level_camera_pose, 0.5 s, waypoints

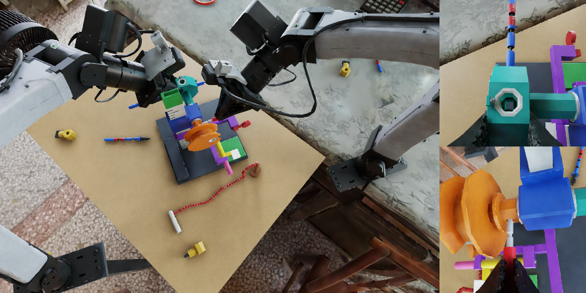R -9 535 288, -65 62 -45, -34 30 89, 8. L -112 524 354, 65 72 25, 35 1 -93, 26. Camera 709, -2 93 37, 100 2 0
R498634322435562455466530589008 L472631339565572525535501407026

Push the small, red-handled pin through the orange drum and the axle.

R498634322435561455466529589001 L472631339565572525536501407022
